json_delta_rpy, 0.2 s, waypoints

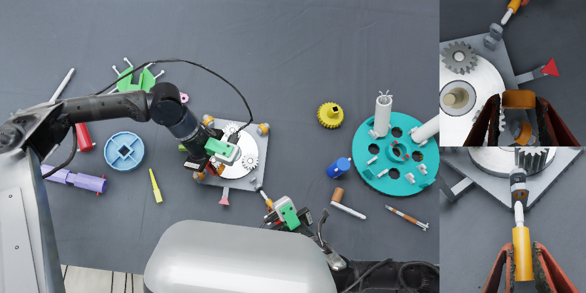R 281 -100 41, 61 47 -63, 61 -80 -1, 14. L 358 49 110, -32 -47 -82, -92 36 15, 27. Camera 159 23 1027, 26 3 -96, 10 -99 0

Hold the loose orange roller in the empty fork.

{"right": {"position": {"x": -0.1, "y": 0.1, "z": 0.0}, "rotation": {"roll": -0.1, "pitch": 0.0, "yaw": -0.1}, "grip": 0.00}, "left": {"position": {"x": 0.7, "y": -17.7, "z": -3.6}, "rotation": {"roll": -2.5, "pitch": 0.0, "yaw": -4.0}, "grip": 0.17}}
